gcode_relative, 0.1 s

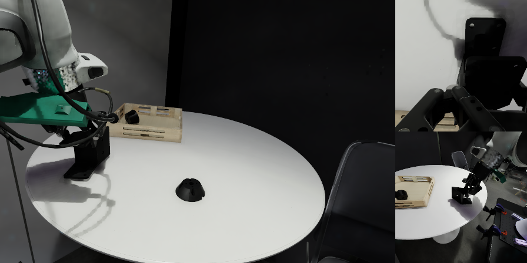R 454 84 82, 32 22 -92, -59 81 -1, 56. Camera 194 -374 319, 82 44 -36, 51 -85 12

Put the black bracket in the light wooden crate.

G91 G1 X5.3 Y0.5 Z12.7 A0.0 B0.0 C0.0 S16.5
